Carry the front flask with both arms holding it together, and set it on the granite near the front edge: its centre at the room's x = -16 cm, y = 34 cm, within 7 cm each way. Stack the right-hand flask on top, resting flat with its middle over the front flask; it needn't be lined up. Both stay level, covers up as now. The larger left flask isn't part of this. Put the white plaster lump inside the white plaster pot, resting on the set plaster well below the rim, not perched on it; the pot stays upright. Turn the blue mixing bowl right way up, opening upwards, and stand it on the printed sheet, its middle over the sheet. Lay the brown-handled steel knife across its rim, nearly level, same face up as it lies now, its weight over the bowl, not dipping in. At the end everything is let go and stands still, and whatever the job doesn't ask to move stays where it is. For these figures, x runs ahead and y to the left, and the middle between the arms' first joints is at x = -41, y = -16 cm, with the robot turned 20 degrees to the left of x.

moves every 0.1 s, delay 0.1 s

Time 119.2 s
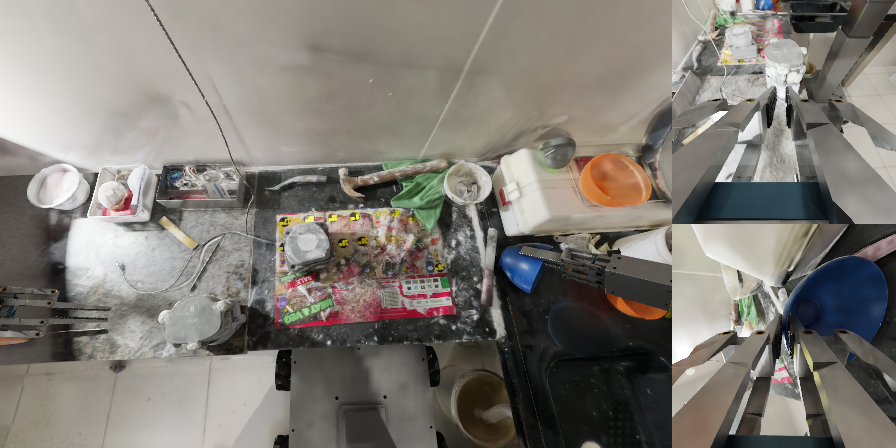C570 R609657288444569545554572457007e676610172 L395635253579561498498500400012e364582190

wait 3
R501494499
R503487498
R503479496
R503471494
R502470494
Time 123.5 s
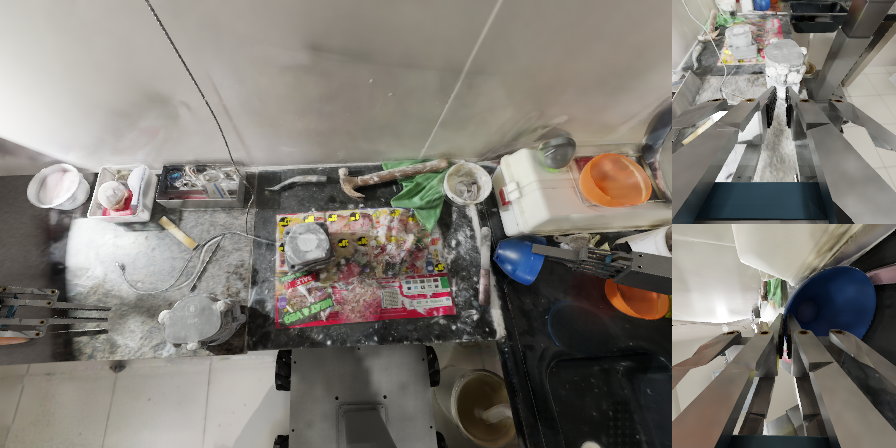C570 R611651288417543536539590482002e670612181 L395635253579561498498500400012e364582190

R500500500500500500505
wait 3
R500499498
R500497495
R501496493
R501496492
R501495491
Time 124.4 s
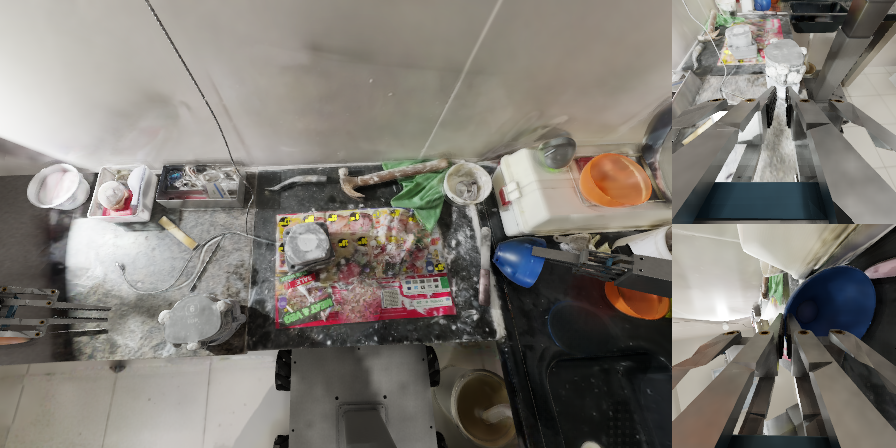C570 R610650286417543535539591483002e671613178 L395635253579561498498500400012e364582190

R501495491
R501497492
R501497494
R501499497
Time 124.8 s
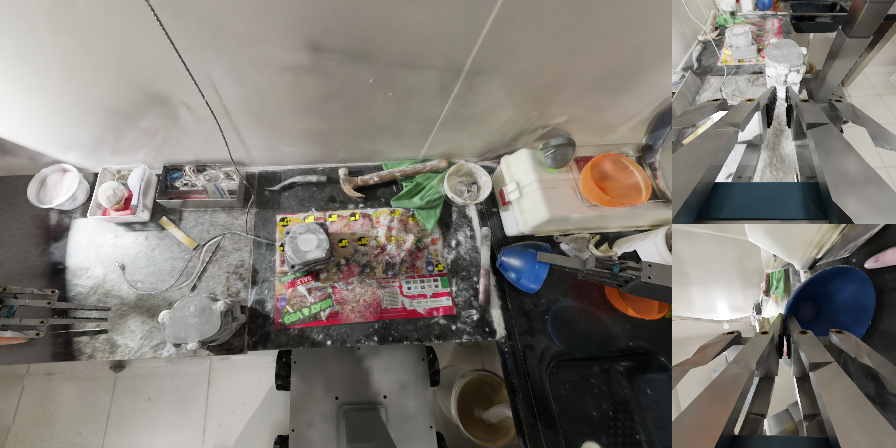C570 R610648282417543536539591483002e672612175 L395635253579561498498500400012e364582190

hold
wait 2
R501491497
R501483496501499502500
R502477494502498503500
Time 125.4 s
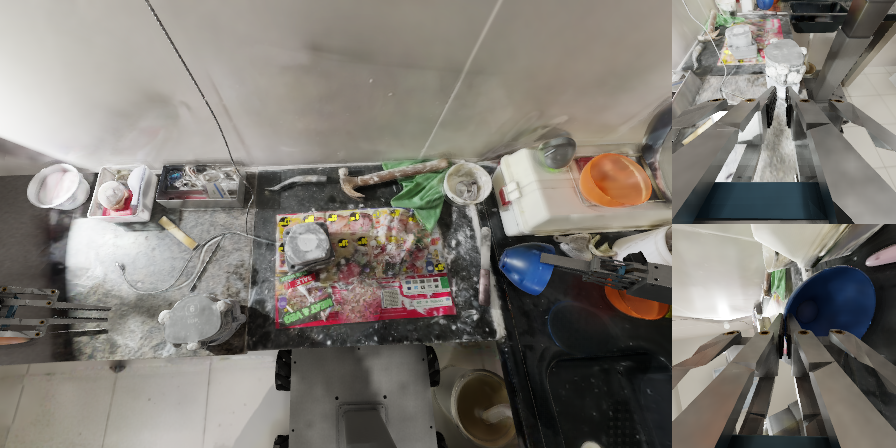C570 R611645281416542536538591483002e673612174 L395635253579561498498500400012e364582190

R502472493501498503500
R493476493501496503500
R484481494501495502500
R472490497500493501500
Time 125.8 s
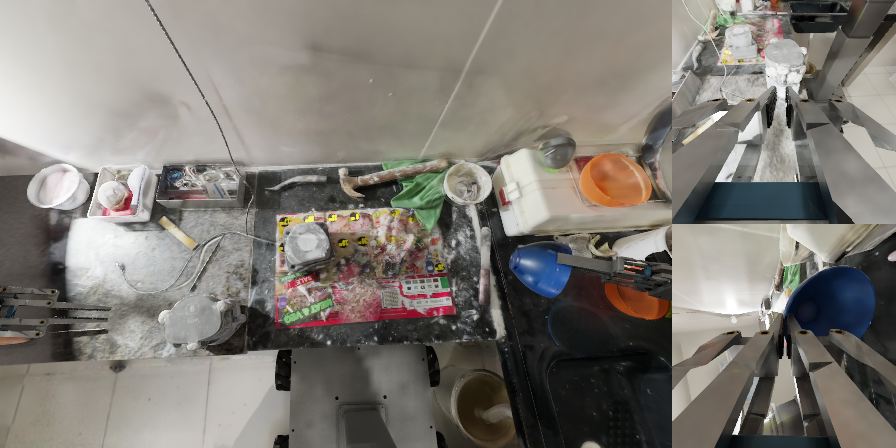C570 R610635279413538533535593487002e674611175 L395635253579561498498500400012e364582190

R462498498500491501500
R457499498500491501500
R457499498500491501500
R457500499500491501500
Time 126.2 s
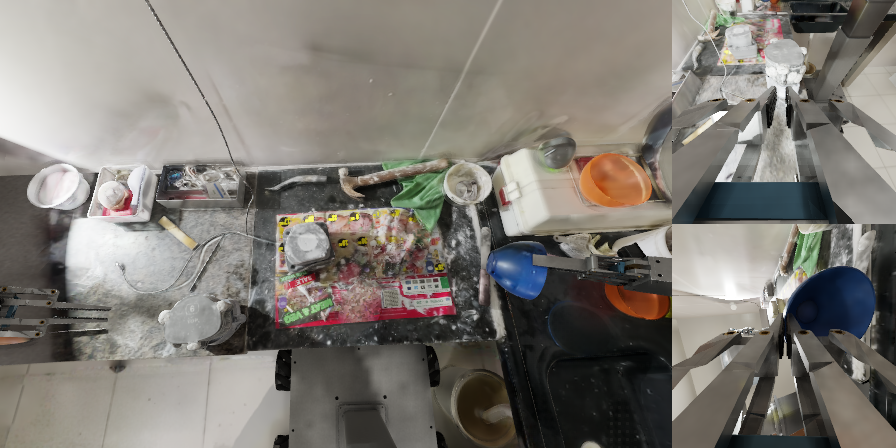C570 R596633277410537523535593491002e670612181 L395635253579561498498500400012e364582190

R458500499501491501500
R460501499501493500500
R461502499500495500500
R463504498
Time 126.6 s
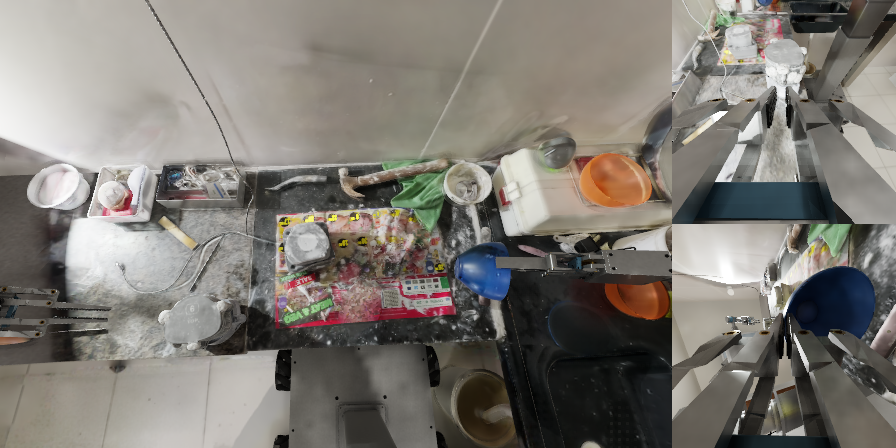C570 R576633276407535511535594496002e661614190 L395635253579561498498500400012e364582190

R465505498
R467506499
R467506499
R468506499
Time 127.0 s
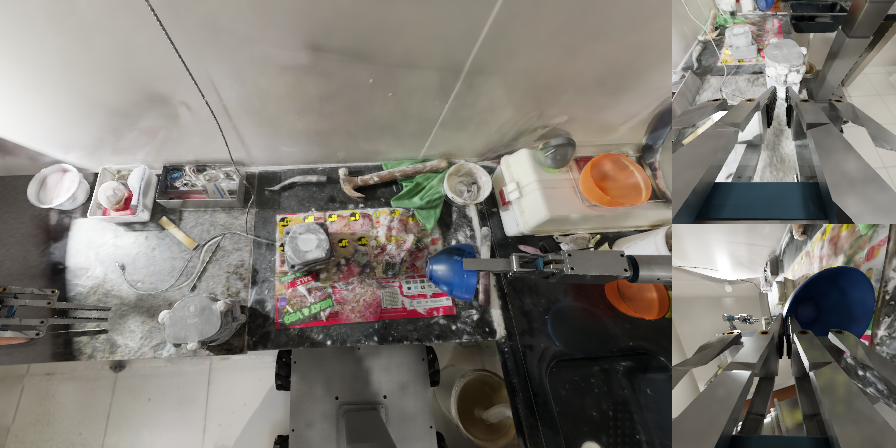C570 R562635276407535510535594497002e654617192 L395635253579561498498500400012e364582190

R469506499e480508502
R474505499e482506502
R478504498
R489502499
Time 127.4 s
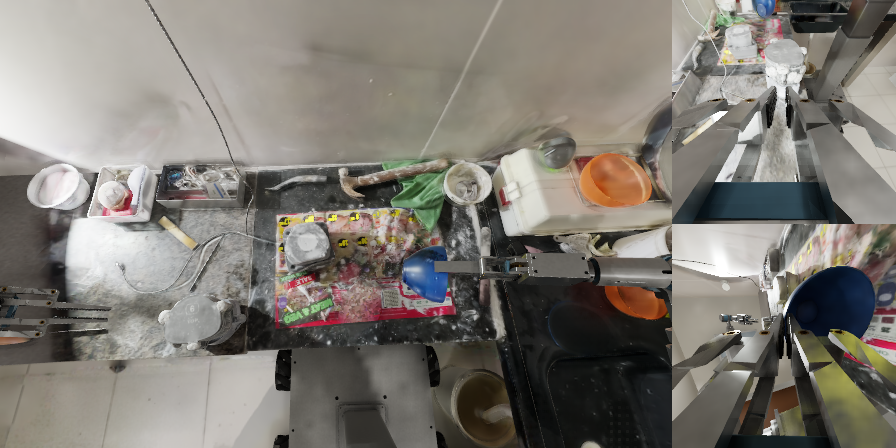C570 R549637275407535510535594497002e648620192 L395635253579561498498500400012e364582190

R497500500
hold
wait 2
R497502499501497495500
R494503498503494490500
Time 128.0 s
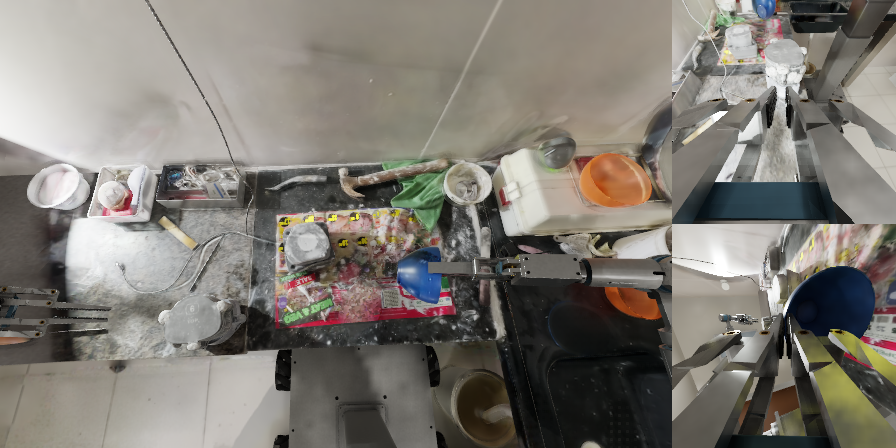C570 R547638275407537509537593497002e646620193 L395635253579561498498500400012e364582190

R491502498506492486500
R489503498507490483500
R487504497508488480500
R486505496509487478500
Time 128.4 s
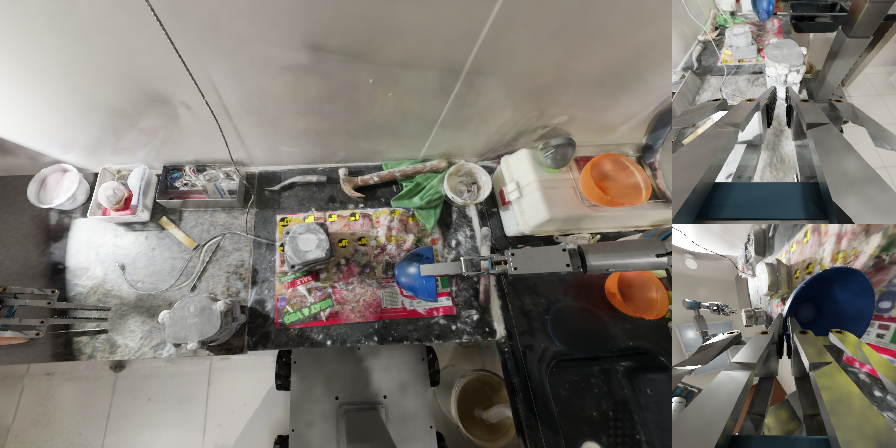C570 R543640273417556501556582511002e644613204 L395635253579561498498500400012e364582190

R485503495509486477500
R484502494510486475500
R484502494511485474500
R484502493510484474500e446472530
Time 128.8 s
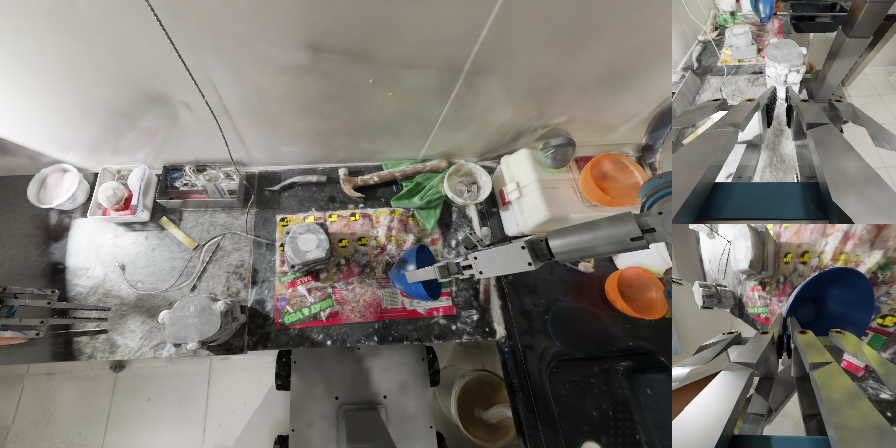C570 R537642270443582496576554535002e633601220 L395635253579561498498500400012e364582190

R487505493510485474500e440476521
R487507491510485474500
R489508492509486476500
R490510492508487478500
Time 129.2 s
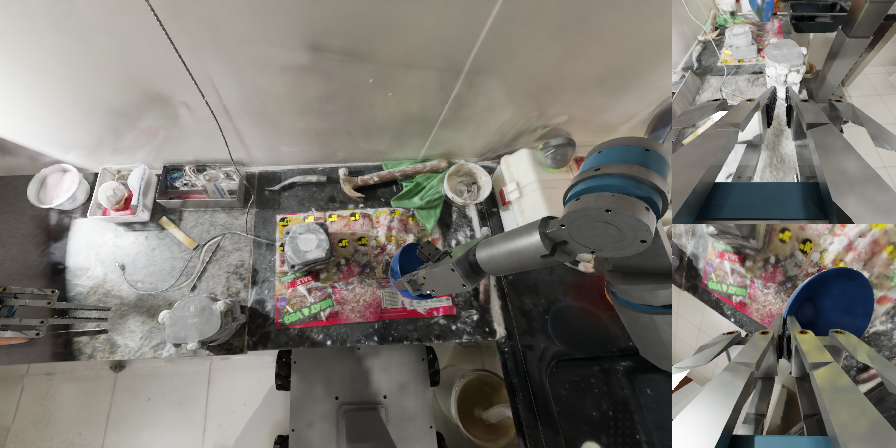C570 R533645267479598502579516559002e610591228 L395635253579561498498500400012e364582190

R492510492508488480500
R494510494507490482500
R496509495506492485500
R497507496505493488500
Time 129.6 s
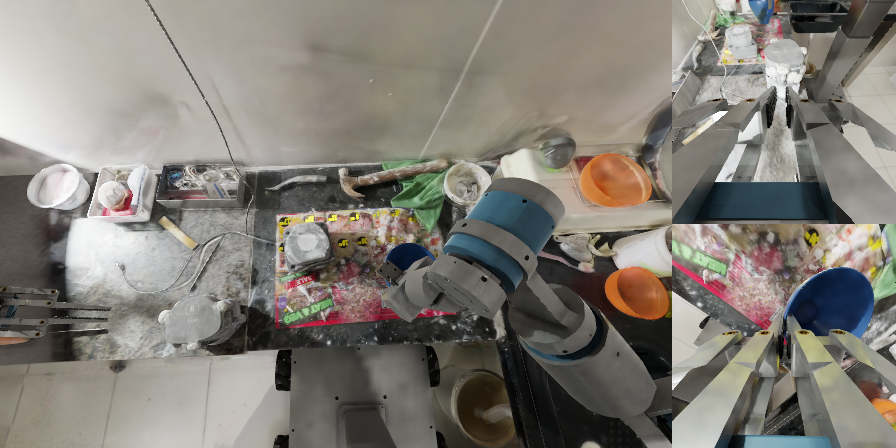C570 R531649265505599511570489571002e589589224 L395635253579561498498500400012e364582190

R498504498502496494500
hold
hold
hold
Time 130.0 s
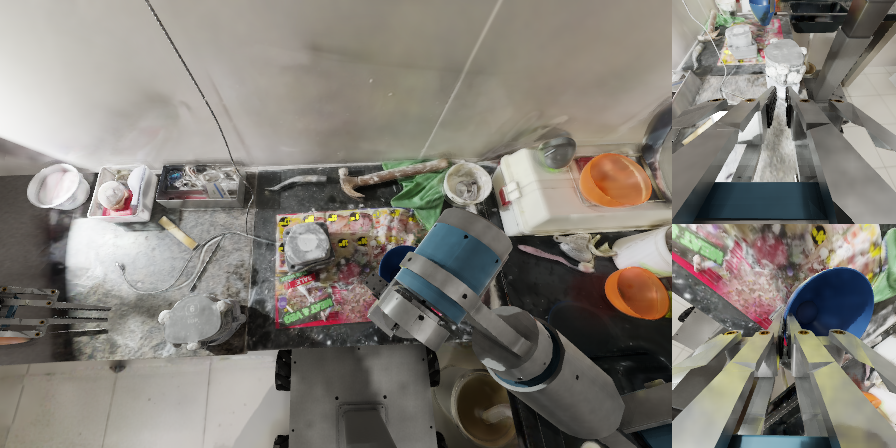C570 R529651264514598516563479575002e582589221 L395635253579561498498500400012e364582190

hold
R500505500
R500510500
R500509500
R500508500e495508492
R500506500e494509491
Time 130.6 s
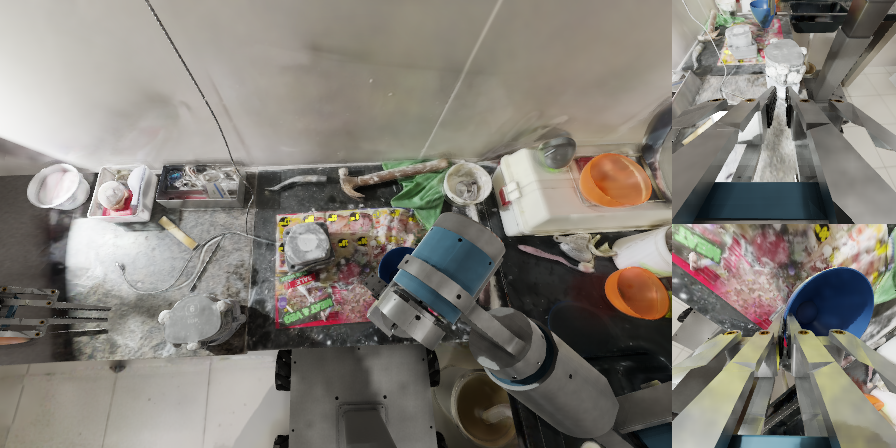C570 R530654264514598516563479574002e583590220 L395635253579561498498500400012e364582190

R501504500
R500502499500500500514
R500501500500500500511
R500500500500500500519
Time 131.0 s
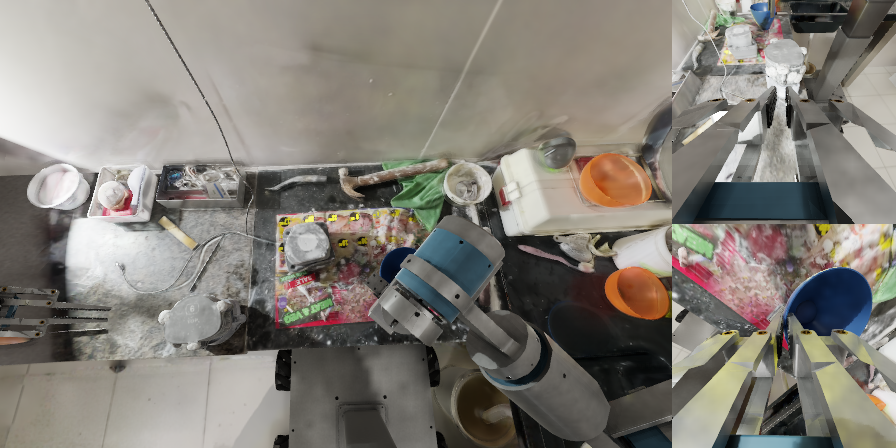C570 R531656264515598515564479574008e582592218 L395635253579561498498500400012e364582190

R500499500500500500512e495503495
R500499500500500500508e495503495
hold
hold
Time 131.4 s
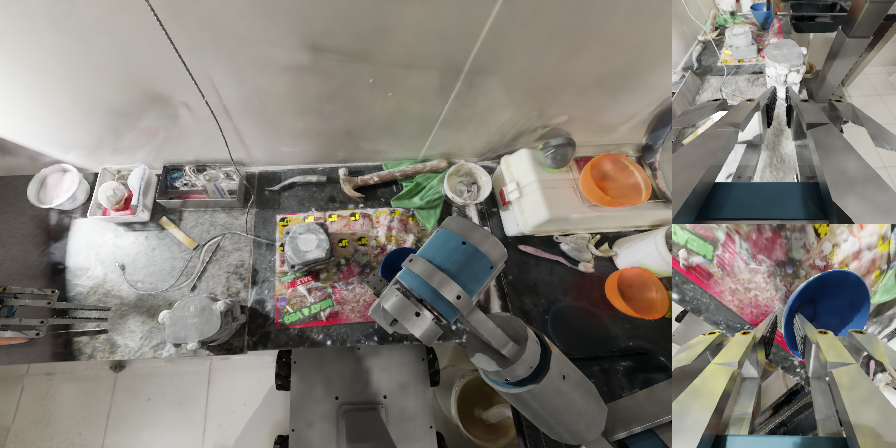C570 R530656264514598515563479574022e581593217 L395635253579561498498500400012e364582190

hold
hold
hold
hold
